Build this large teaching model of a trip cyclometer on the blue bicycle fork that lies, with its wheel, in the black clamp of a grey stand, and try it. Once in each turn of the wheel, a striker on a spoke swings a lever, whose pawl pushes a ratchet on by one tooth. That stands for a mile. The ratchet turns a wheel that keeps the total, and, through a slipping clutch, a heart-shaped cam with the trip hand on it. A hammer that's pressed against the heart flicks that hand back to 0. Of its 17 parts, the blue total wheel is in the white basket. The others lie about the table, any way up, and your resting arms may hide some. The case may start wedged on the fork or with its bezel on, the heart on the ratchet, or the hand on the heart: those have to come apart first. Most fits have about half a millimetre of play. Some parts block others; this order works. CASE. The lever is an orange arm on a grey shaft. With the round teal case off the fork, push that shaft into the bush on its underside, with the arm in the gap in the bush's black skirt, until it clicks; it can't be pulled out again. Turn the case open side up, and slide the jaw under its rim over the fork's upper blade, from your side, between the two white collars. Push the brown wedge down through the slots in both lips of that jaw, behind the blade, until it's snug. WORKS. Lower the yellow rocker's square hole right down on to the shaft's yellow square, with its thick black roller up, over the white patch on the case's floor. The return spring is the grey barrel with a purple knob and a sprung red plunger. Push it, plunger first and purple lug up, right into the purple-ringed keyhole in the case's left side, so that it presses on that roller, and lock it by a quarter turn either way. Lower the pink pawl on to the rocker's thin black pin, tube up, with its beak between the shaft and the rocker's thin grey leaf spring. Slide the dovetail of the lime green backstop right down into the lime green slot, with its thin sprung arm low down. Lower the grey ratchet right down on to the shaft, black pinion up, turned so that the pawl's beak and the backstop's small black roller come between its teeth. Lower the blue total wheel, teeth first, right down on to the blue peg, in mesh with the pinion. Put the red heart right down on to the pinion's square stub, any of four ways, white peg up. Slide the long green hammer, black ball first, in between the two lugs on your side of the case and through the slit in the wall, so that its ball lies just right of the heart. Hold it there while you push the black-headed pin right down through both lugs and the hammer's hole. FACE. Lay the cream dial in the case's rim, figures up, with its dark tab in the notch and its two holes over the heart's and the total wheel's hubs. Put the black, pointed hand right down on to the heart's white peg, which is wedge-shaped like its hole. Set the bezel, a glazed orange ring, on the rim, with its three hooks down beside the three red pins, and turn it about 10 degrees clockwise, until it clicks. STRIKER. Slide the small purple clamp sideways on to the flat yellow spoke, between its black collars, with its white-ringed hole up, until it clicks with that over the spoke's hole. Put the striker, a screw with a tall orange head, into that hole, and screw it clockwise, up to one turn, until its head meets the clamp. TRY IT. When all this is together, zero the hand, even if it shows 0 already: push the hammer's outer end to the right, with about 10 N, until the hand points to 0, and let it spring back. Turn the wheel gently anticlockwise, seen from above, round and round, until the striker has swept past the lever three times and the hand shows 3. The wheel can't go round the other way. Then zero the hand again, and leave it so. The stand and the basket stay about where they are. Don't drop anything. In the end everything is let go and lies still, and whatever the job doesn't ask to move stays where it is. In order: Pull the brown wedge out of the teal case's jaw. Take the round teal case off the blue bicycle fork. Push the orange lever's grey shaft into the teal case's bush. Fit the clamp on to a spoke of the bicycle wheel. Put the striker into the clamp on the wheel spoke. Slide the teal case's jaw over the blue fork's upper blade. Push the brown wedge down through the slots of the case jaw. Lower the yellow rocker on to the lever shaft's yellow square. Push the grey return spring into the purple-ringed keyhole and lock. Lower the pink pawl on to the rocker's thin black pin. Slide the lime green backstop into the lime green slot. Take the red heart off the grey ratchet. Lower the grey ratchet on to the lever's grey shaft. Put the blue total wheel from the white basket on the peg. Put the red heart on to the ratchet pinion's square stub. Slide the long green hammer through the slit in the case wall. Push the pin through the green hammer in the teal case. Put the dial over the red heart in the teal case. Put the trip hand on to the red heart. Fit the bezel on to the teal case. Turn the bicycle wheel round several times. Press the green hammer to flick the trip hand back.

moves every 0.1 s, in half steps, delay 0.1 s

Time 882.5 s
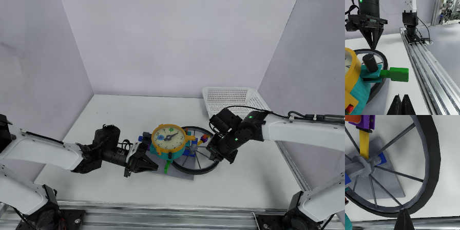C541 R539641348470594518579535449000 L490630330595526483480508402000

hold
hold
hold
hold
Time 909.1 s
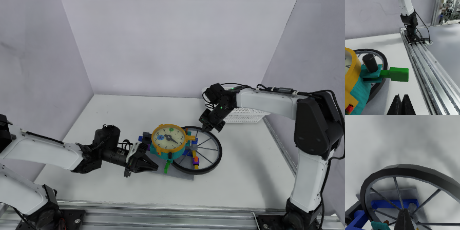C541 R536641386468593519578537450000 L490630330595526483480508402000

L510498497
L522496493503500499500
L519496494
L518494498
L520488503
L526486505
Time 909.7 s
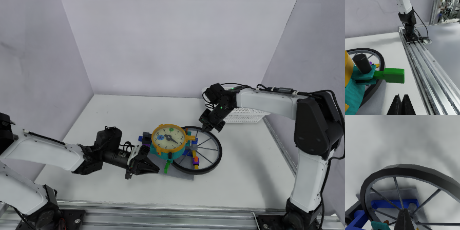C541 R536641386468593519578537450000 L491631329594528482479508403000

L531486503
L535484505
L535482505
L535482505502498494500
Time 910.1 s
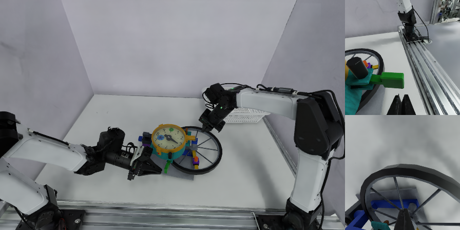C541 R536641386468593519578537450000 L494632328594528481478508403000

L535482505502498494500
L535482505502498494500
L535480505502496494500
L533480504502496494500
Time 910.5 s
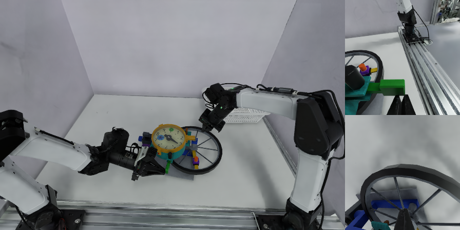C541 R536641386468593519578537450000 L497632328594529481478507403000

L530478505502496494500
L533478504503496493500
L535478505503496493500
L533478504503496493500
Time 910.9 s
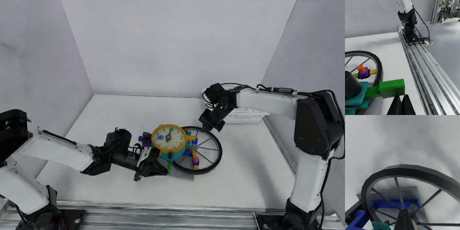C541 R536640386468593520578537450000 L499632327594529481478507403000

L531478503503498493500
L528476504505498493500
L528476504505498493500
L528476504505498493500
L528476504505498493500
L528476504505498493500
L528476504505498493500
L528476504505498493500
L528476504505498493500
L528476504505498493500
L528476504505498493500
L528478504505498493500
L528478504505498493500
L507478509505498493500
L491478512505498493500
L479478516505498493500
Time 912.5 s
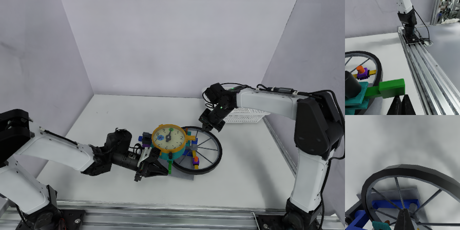C541 R536640386468593520578537450000 L499632327594528481478506403000

L479480516505496493500
L474482512504498495500
L471490504
L470494499
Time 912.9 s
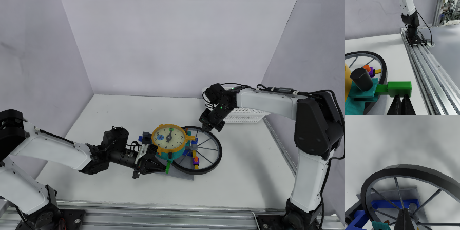C541 R536641386468593519578537450000 L497630330595527483481507402000

L470496499
L474498496
L474500496
L472502496
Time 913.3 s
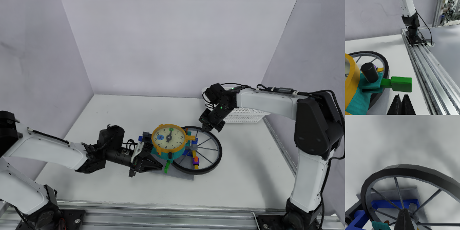C541 R536641386468593519578537450000 L494629331595526484481508402000

L474502496
L481502495
L487502495
L490502492
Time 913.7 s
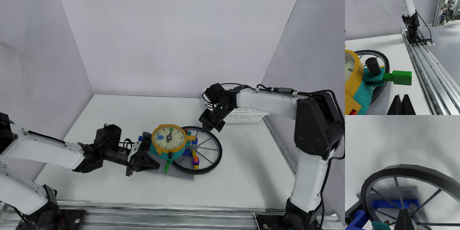C541 R536641386468593519578537450000 L492629331595526484481508402000

L489502494
L491502495
L491502495
L493502495
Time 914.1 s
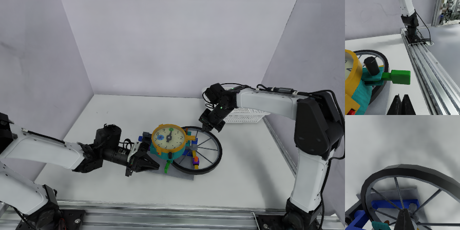C541 R536641386468593519578537450000 L491629331595526483480508402000

L495502496
hold
hold
hold
